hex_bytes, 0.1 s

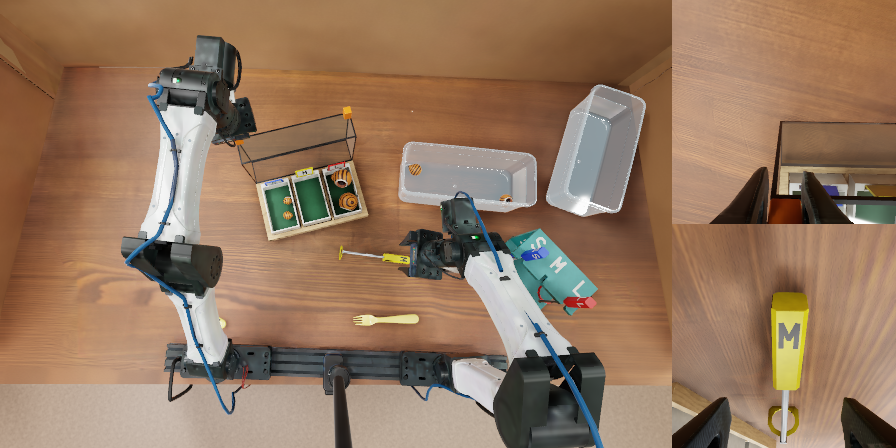R 164 795 88, -45 89 4, -8 1 -100, 52. L -210 674 343, -7 96 25, 97 1 25, 16. Camera 862, 0 98 20, 100 0 0

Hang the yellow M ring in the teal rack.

8047FA8018017F87FE7267FF804800800800800E28
